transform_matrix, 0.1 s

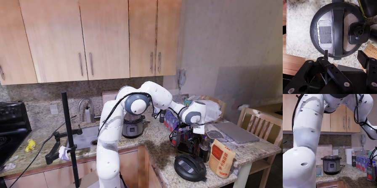R 541 -220 191, 0 0 -100, 98 -21 0, 66. Camera -264 -537 836, 66 69 -29, 73 -69 0
matrix: 0.214 0.977 0.000 0.541 0.977 -0.214 0.004 -0.220 0.004 -0.001 -1.000 0.191; gripper: 0.066

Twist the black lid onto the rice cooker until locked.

matrix: 0.199 0.980 -0.005 0.542 0.980 -0.199 -0.001 -0.217 -0.002 -0.005 -1.000 0.179
